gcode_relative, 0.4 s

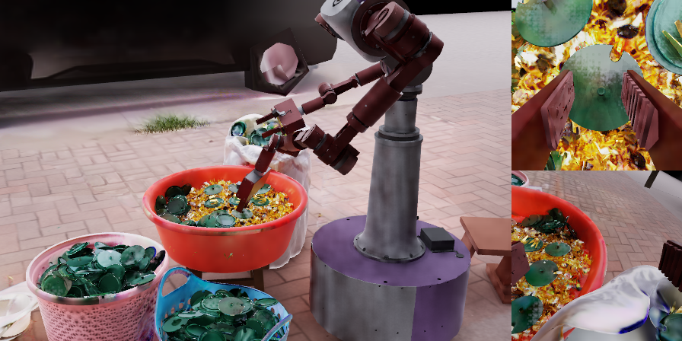R 272 -411 638, 92 0 -39, 12 -95 28, 92. L 378 -134 423, 35 -24 -91, -50 -86 3, 33. Camera 541 1834 1284, -10 -93 -34, -99 11 0

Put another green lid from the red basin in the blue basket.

T2 G91 G1 X1.1 Y-1.2 Z-9.7 A0.0 B-0.2 C0.0 S0.0
